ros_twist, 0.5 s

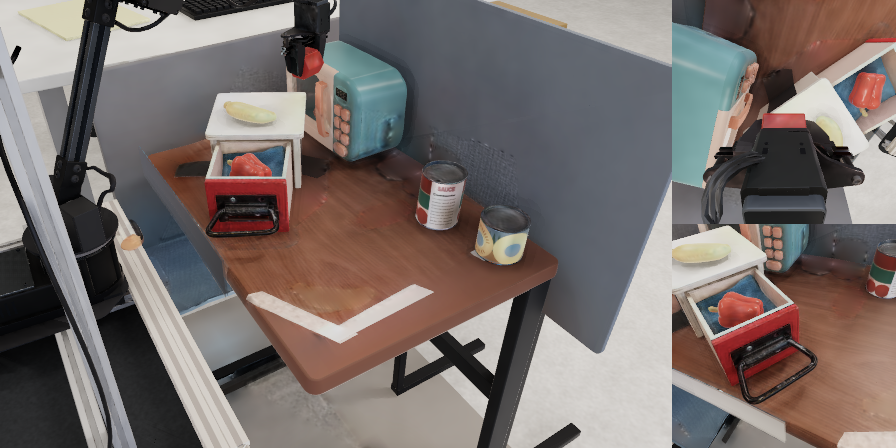R 382 132 184, -1 -1 -100, -91 -42 1, 39. Camera -12 -642 510, 41 70 -59, 87 -50 1

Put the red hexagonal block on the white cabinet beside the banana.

twist: {linear: {x: -0.043, y: 0.069, z: -0.068}, angular: {x: 0.00, y: 0.00, z: 0.00}}
gripper: {position: 0.000}
